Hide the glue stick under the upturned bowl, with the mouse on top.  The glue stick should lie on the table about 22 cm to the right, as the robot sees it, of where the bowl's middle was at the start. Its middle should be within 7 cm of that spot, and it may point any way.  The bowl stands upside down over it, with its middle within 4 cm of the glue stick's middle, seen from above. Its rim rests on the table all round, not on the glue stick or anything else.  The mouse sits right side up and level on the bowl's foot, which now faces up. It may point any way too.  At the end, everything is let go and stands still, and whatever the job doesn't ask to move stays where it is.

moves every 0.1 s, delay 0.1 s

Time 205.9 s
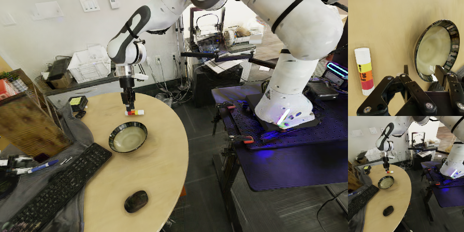C545 R431635404500586448498448414055e531517410

R497501501
R497501501
R497501500
R498501500
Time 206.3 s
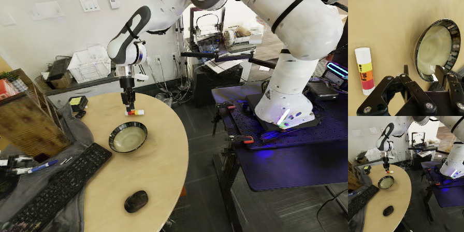C545 R431635404499586449498449414055e531517410

R498501500
R498501500
R498501500
R498501500
R498501501
R498501501
R498501501
R498501500
R499502500
R499502500
R499502500
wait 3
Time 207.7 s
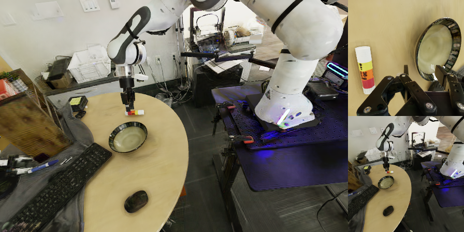C545 R430636404499586449498448414055e531518410

hold
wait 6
R503513493500500499495
R504525485500500499495
R504526485
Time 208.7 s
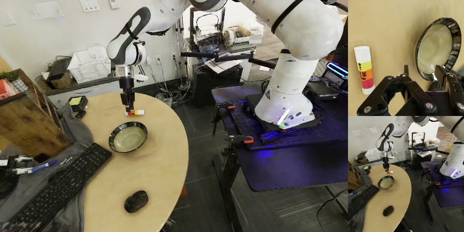C545 R431637402500585448498448415049e530519410

R503534482
R502537481
R501530485
R500526487
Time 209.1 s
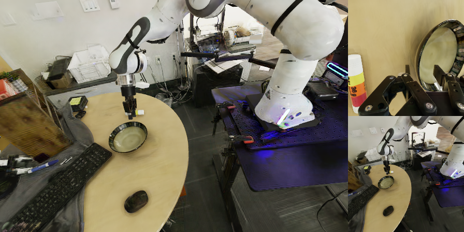C545 R432647397501585448498448415049e529523409

R498522488
R497516491
R497513493
R496508497
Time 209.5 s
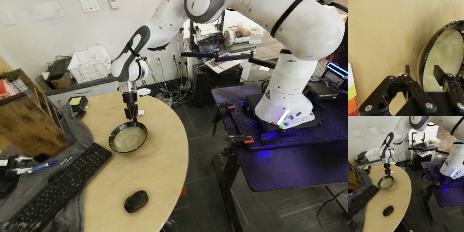C545 R433653393502585448498448415049e527526408

R496504499
R496502500
R495501501
R495501501501501502460
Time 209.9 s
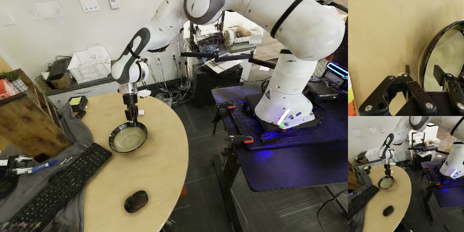C545 R433654393502585448498448414049e527527407

R496501501501501502460
R497501500500501502460
R498501499500501501463
R500501499500500501473
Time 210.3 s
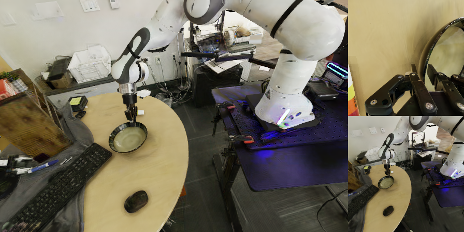C545 R431654393500586449498449414017e527527407

R501501499500500500482
R502501500500500500492
R502501500500500500493
R502501500500500500493
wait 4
R502493500
R502485500
R502471500
R502456500
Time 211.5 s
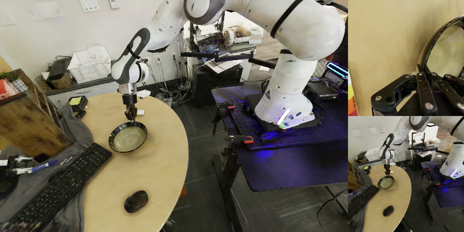C545 R431654393499586449498449414007e527526407

R502456500
R502460500
R504467499
R505475498
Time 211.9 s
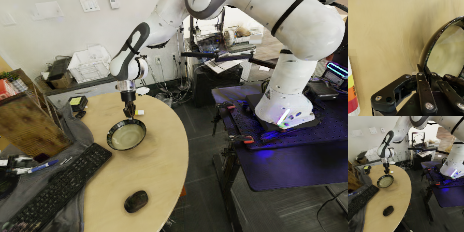C545 R430648393498587450499450413007e528523407

R506479498498501498493
R505480499498501498493
R503480499
R503483499
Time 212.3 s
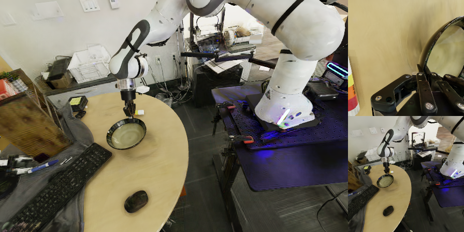C545 R431646393498586450499450414007e529520407

R502489498
R501496497
R500502497
R499504498
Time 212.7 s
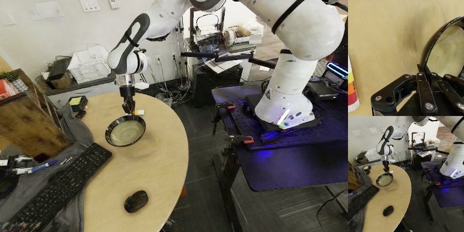C545 R432642393499586449498449414007e530517407

R498504500
R497503501
R496503501
R496503501
R494492510508499500493
R492482518516498500493
R491471527525497500493
